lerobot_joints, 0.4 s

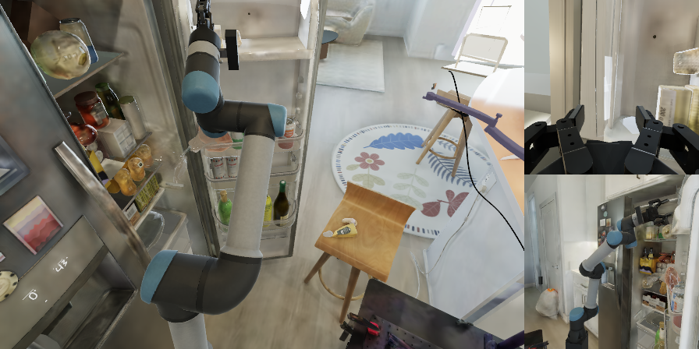R joints -211 -78 42 -161 -78 94, 613 -146 1590, 91 -29 29, 27 -9 -96, 60. Camera -199 1 1797, 68 -25 -69, -34 -94 0
{"j1.pos": -210.7, "j2.pos": -78.4, "j3.pos": 42.1, "j4.pos": -160.9, "j5.pos": -77.8, "j6.pos": 93.9, "grip.pos": 70}

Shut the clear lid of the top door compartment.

{"j1.pos": -209.5, "j2.pos": -68.7, "j3.pos": 26.4, "j4.pos": -154.7, "j5.pos": -78.9, "j6.pos": 93.5, "grip.pos": 70}
